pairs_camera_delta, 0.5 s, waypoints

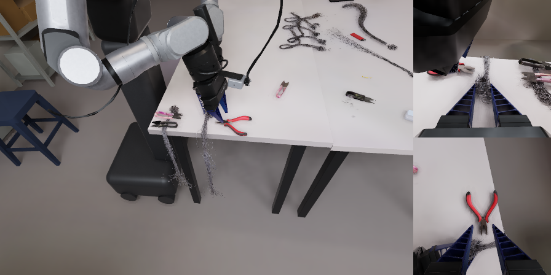R 58 -74 727, 44 68 59, -35 74 -58, 45. L 11 -95 787, -2 99 -13, -99 -1 12, 34. Camera 552, -10 -64 -76

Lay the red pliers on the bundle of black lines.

R: position x=+8 y=+16 z=+14 rotation rx=+0.5 ry=+0.0 rz=-0.1 grip=+1 | L: position x=+0 y=+2 z=+0 rotation rx=+0.0 ry=-0.1 rz=-0.1 grip=-6
